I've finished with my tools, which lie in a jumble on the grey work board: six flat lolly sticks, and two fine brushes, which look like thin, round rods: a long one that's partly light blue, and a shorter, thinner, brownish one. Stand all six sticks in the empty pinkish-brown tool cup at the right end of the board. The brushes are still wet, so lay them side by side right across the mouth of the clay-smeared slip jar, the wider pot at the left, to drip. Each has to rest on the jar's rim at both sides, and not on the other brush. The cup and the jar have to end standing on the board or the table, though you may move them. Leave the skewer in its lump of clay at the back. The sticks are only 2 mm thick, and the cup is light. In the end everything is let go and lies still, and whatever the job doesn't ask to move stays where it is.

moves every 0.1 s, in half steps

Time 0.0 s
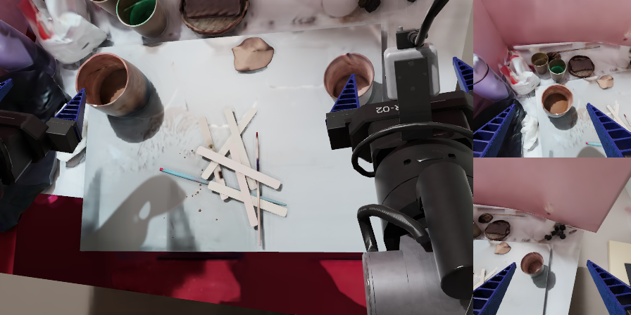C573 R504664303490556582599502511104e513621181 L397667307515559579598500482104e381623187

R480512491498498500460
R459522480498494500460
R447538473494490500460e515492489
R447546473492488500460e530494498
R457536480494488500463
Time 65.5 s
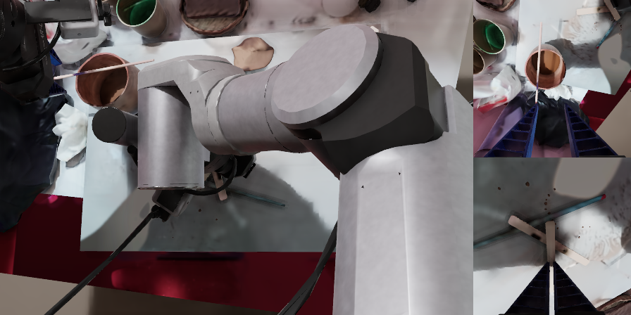C573 R442712294490599507418488556007e498601273 L396677311500600500523500403040e353582272

R500472502496514502493
R500472504492528506493
R504472506490532507493
R510472505490532507493
R516472505492532508493
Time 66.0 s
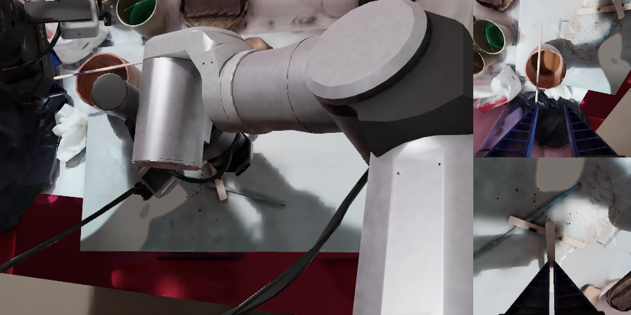C573 R444706295486599502435489576007e504598274 L396677311500600500523500403040e353582272

R518474505491534510493
R522476505491534510493
R526476505491534510493
R528478506491534512493
R528478508493534514493
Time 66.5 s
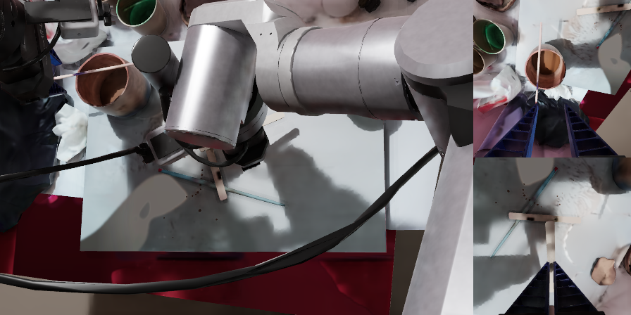C573 R451700296478597501464491593007e516596274 L396677311500600500523500403040e353582272

R528480508493536514493
R528480506493536512493
R528478506495536512493
R528478508497536514493
R528480508497536516493
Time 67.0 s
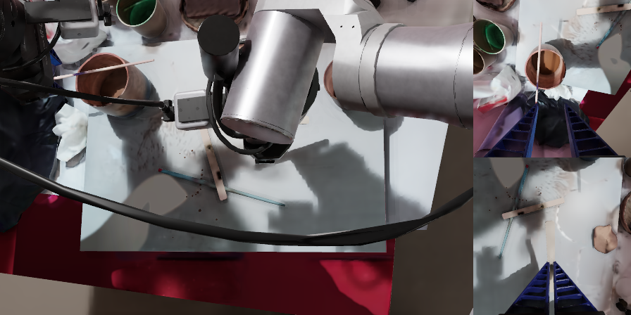C573 R460696298468594505498493600007e531594270 L396677311500600500523500403040e353582272

R530480508499536514493
R530478508499534514493
R528478506499534516493
R530478510501536514493
R528478508501536514493
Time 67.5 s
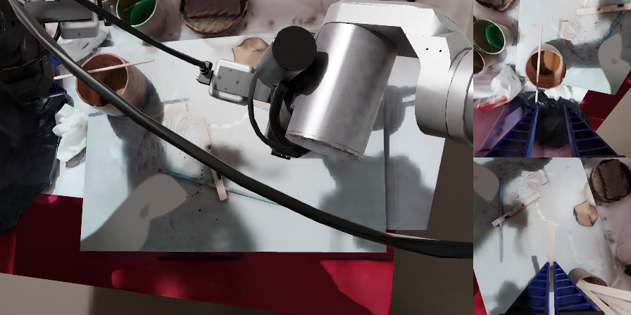C573 R468691300460590518531495595007e544594261 L396677311500600500523500403040e353582272

R526478507503534514493e543512450
R528478506505534514493e541514446
R526480503505536514493
R524478507505536512493
R520480505505534512493
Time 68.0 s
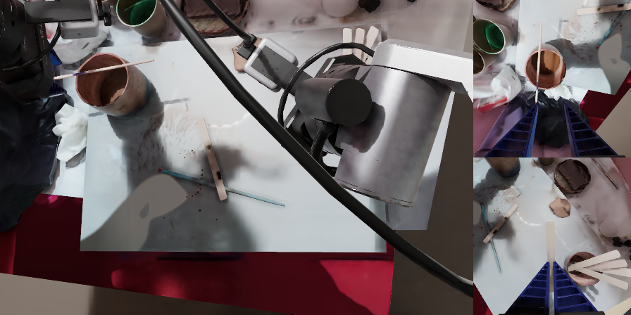C573 R475686302458584535561497579007e553597248 L396677311500600500523500403040e353582272

R520480505507534512493
R520482503507534510493
R520482505507534510493
R516482505507534510493
R514484503509532511493
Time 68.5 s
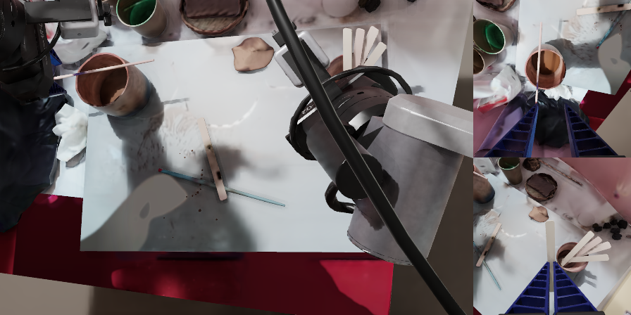C573 R480682304464576554582498557007e555603235 L396677311500600500523500403040e353582272

R510486503510532509493
R512488503508532506493
R508486504510532509493
R510488505512532507493e467544440
R506496498506518504493e476530461
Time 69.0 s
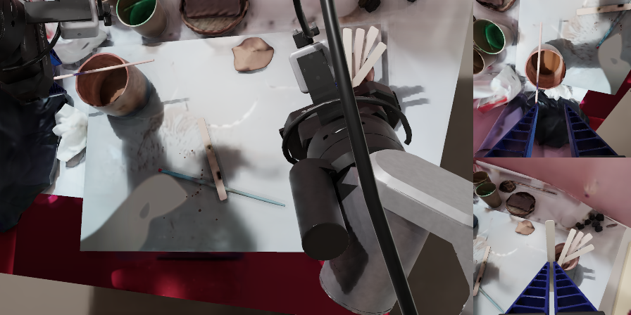C573 R483679304476569568594500533007e551612222 L396677311500600500523500403040e353582272

R502500498500506502493
R504496504
R502496504
R502496504
R502496504
